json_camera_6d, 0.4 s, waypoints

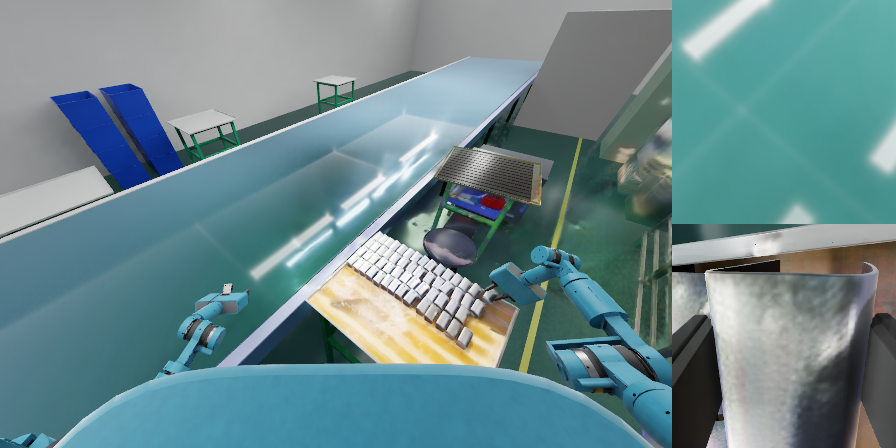R 630 278 917, -18 54 82, 64 70 -32, 38. L -393 276 909, 1 -1 100, 100 -3 -1, 72. Base. Camera 905, -3 -73 -68
{"right": {"position": [0.630, 0.278, 0.917], "rotation": [0.749, -0.463, 0.475, 0.637, 0.699, -0.323], "gripper": 0.038}, "left": {"position": [-0.393, 0.276, 0.909], "rotation": [-0.033, -0.999, -0.008, 0.999, -0.033, -0.012], "gripper": 0.072}, "base": [0.000, 0.000, 0.000]}

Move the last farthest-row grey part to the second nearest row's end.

{"right": {"position": [0.609, 0.242, 0.865], "rotation": [0.748, -0.469, 0.471, 0.640, 0.698, -0.322], "gripper": 0.035}, "left": {"position": [-0.393, 0.275, 0.909], "rotation": [-0.034, -0.999, -0.011, 0.999, -0.033, -0.013], "gripper": 0.072}, "base": [0.000, 0.000, 0.000]}
